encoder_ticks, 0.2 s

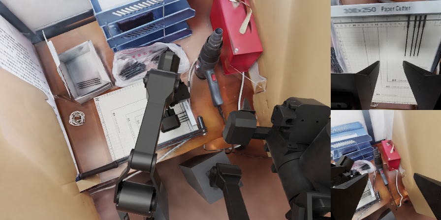R joints -33 51 101 -85 -1 0, 137 -237 405, 70 -43 -57, -53 -85 -1, 86. L joints -38 113 96 -72 -3 59, 304 -76 101, 5 3 -100, -99 13 -4, 43. Camera 135 -10 809, 21 -10 -97, -46 -89 0
1669,2625,3192,1084,2035,2046,86,1610,3332,3140,1229,2011,2720,43

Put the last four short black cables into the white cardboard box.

1582,2634,3203,1070,1962,1993,86,1522,3316,3115,1224,2036,2620,50
